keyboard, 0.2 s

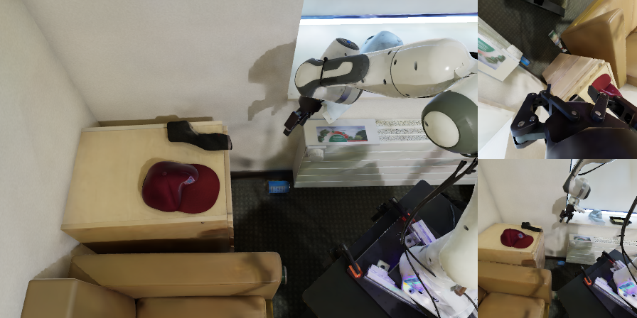R 182 1064 658, -32 92 -22, -64 -38 -67, 89. Camera 1196, 0 89 46, 100 0 0

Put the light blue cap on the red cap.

> d23 f1 w10 k2 e5 j2
